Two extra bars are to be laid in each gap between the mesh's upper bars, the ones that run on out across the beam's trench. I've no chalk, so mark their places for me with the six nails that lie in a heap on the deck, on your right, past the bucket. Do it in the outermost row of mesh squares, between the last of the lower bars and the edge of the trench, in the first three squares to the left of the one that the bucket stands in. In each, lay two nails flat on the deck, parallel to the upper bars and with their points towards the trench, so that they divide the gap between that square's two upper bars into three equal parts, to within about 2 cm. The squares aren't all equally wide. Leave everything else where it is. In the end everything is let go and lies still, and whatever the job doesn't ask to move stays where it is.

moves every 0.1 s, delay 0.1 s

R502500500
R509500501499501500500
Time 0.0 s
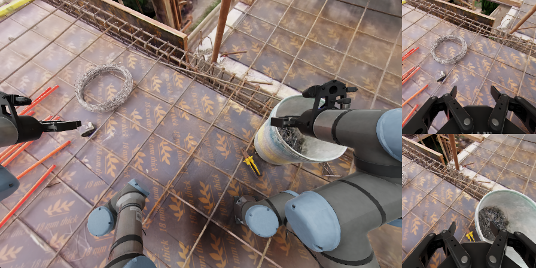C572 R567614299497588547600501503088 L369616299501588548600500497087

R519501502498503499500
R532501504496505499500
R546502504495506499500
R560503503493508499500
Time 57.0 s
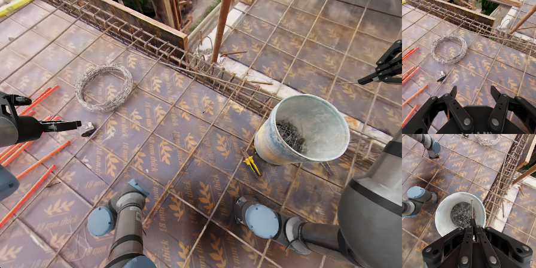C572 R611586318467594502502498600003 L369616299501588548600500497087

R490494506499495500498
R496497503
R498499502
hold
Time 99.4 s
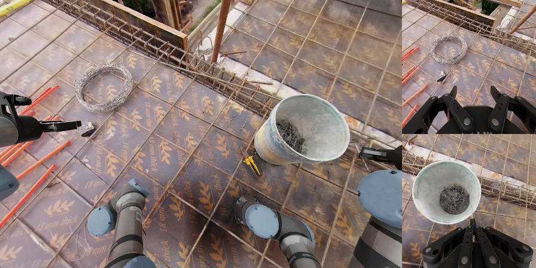C572 R618608268522595523593486466003 L369616299501588548600500497087

R450460530514510496497
R450460530516509497497
R465471521512506498497
R476480514509504499497
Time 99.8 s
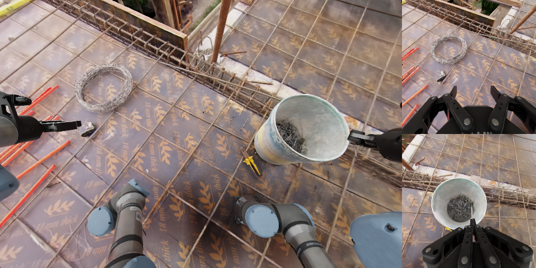C572 R605598276529590533589487457003 L369616299501588548600500497087

R486488508505503499497
R493494503503501500497
R497497501
R499498500
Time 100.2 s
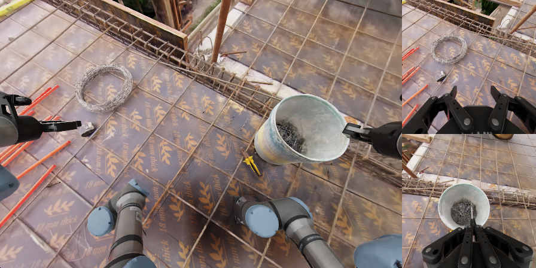C572 R602596278530588536588489455003 L369616299501588548600500497087

hold
hold
hold
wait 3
R499500503
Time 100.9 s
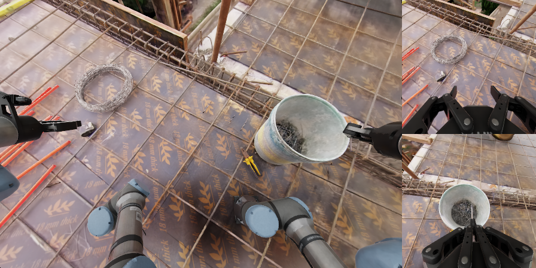C572 R601595278530588537588489455003 L369616299501588548600500497087

R496497513
R490494528500501500497
R483490547
R474487568501502500497
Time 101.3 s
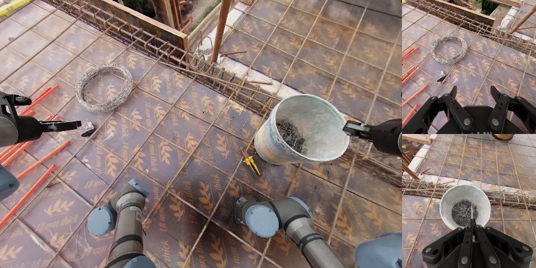C572 R600594282530588537588489454003 L369616299501588548600500497087

R464486589
R452487609502502499497
R439492626502502499497
R449496602
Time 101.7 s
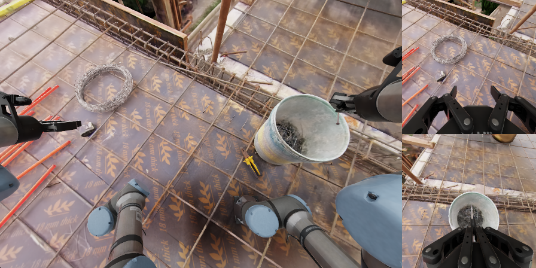C572 R592590304530588537588490453003 L369616299501588548600500497087

R437502612502502500497
R422511623503502500497
R435511599
R417522614503502500497
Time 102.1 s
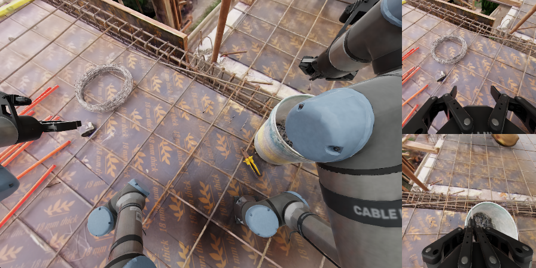C572 R577591332531587538587490451003 L369616299501588548600500497087

R436519584
R415531600503501500497
R433526576
R409542594503501500497
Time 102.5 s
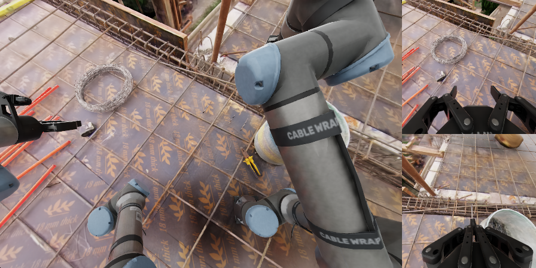C572 R560596355531586540586492450003 L369616299501588548600500497087

R428535571
R403552588503501500497
R423543566
R397562580503501500497
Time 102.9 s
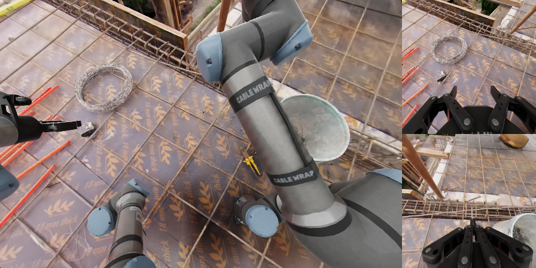C572 R541606375532585542586493449003 L369616299501588548600500497087

R419551560
R393572571503501500497
R417558552
R392580560504501500497
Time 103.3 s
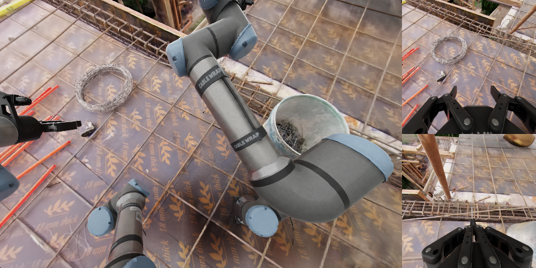C572 R519620392532584543586494449003 L369616299501588548600500497087

R416564544503501500497
R394587548504501500497
R418569534
R397591536504501500497
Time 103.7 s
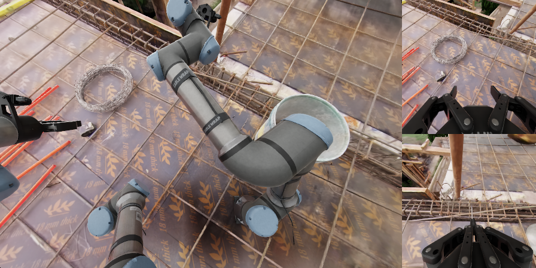C572 R497637404532583545585496448003 L369616299501588548600500497087

R421572525
R403593525504501501497
R426573517
R411593516503500501497
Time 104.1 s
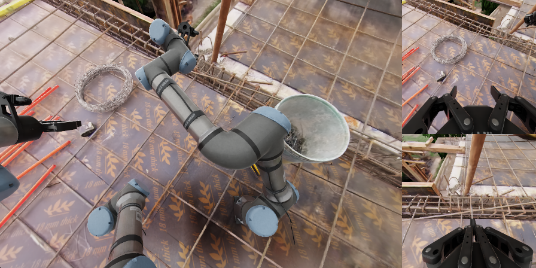C572 R476656412532582548585498447003 L369616299501588548600500497087

R402608511504500501497
R420590507503500501497
R416599502504500501497
R419602496504500501497
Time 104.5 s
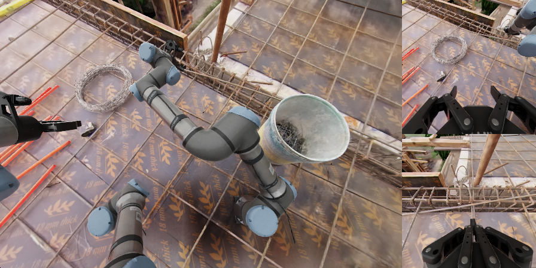C572 R456678415531581550585500447003 L369616299501588548600500497087

R437580495503500500497
R439582492503500500497
R446576490
R452569489502500500497
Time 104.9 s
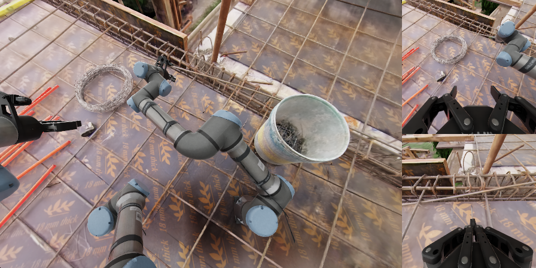C572 R440698414531580552585502447003 L369616299501588548600500497087

R462556490
R474538492
R484524495
R491513496
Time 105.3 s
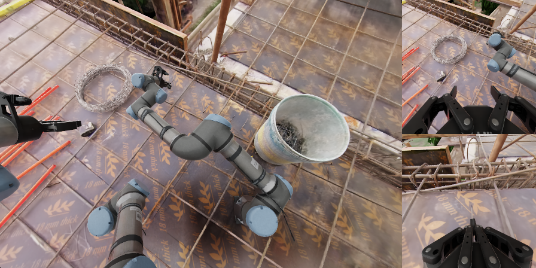C572 R432710413531579553585503447003 L369616299501588548600500497087

R495508497
R497505498
R498503498
R498503499
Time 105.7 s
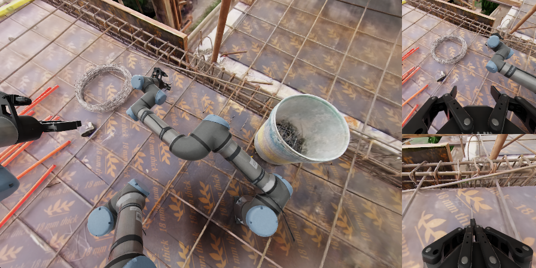C572 R431712412531579553585503447003 L369616299501588548600500497087

R499502499
hold
hold
hold
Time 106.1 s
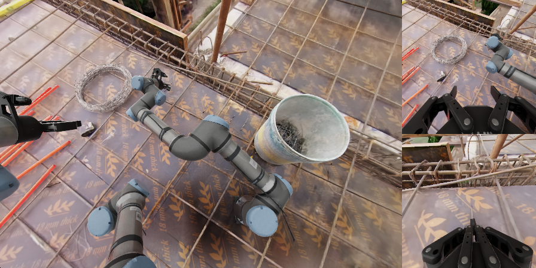C572 R431713412531579553585503447003 L369616299501588548600500497087

hold
R500505499
R500511499
R500516499
R500519499
R500518499
R500515499
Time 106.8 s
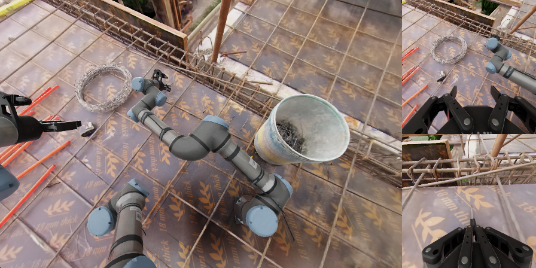C572 R431716412531579553585503447003 L369616299501588548600500497087

R500510500501500501514
R500506500501500501512
R500503500501500500512
R500501500500500500512
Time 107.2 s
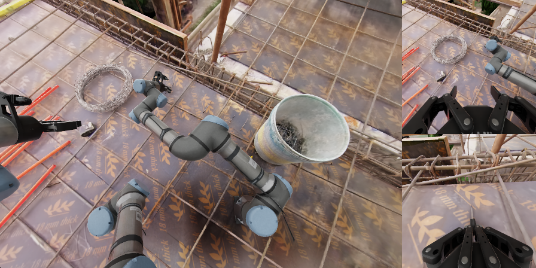C572 R431719411531579553585503447011 L369616299501588548600500497087

R499493500
R499488500
R504475497
R508463495
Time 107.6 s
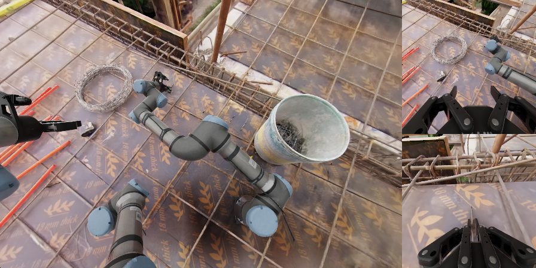C572 R431718411531579553585503447015 L369616299501588548600500497087

R521450485
R534442476
R547439468
R556437463
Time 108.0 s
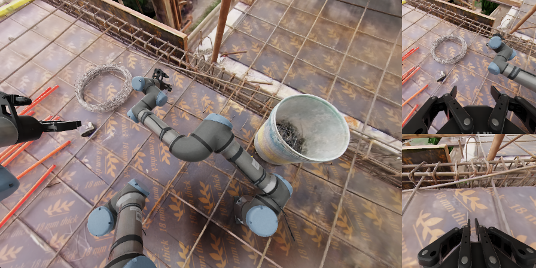C572 R436707407531579553585503447015 L369616299501588548600500497087

R546452470
R548453468
R551453466
R556450462
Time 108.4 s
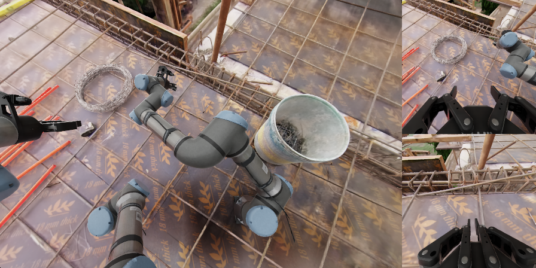C572 R447695399531579553585503447015 L369616299501588548600500497087

R561446459
R548458468
R550457467
R552456465
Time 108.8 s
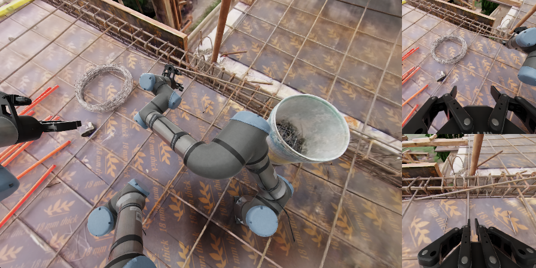C572 R460683390531579553585503447015 L369616299501588548600500497087

R558452461
R562448458
R549460467
R550459466
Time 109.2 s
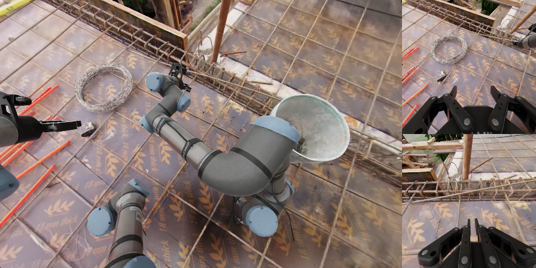C572 R473672381531579553585503447015 L369616299501588548600500497087

R552458465
R558454461
R563450458
R550461467
